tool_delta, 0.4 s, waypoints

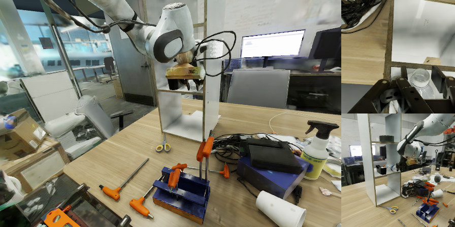R 94 187 666, 21 87 45, -91 1 41, 42. Camera 534, -4 43 90, 100 9 0

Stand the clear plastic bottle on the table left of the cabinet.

R498503500499500500501
